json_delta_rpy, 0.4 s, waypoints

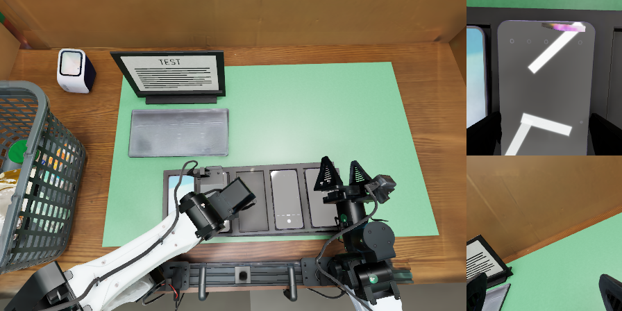R 246 -230 193, 100 4 0, 3 -88 -48, 95. L 187 79 75, 36 3 -93, 3 -100 -2, 75. Camera 66 32 791, 33 -1 -94, -3 -100 0

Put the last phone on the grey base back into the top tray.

{"left": {"position": {"x": 0.7, "y": -2.6, "z": -4.1}, "rotation": {"roll": -0.4, "pitch": 0.2, "yaw": -0.4}, "grip": 0.67}}
